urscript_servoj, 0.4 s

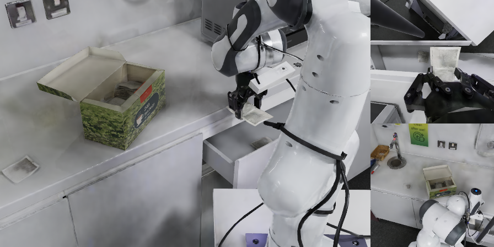R joints -40 -3 -41 -146 -12 146 -20, 460 60 15, 6 -8 -99, -61 78 -10, 67. Camera -651 217 784, 81 2 -59, 3 -100 0
servoj([-0.7028, -0.0528, -0.7170, -2.5431, -0.2104, 2.5417, -0.3444])
rq_move(59)

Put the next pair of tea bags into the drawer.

servoj([-0.8576, 0.3358, -0.5559, -2.4750, 0.2302, 2.8149, -0.6999])
rq_move(175)
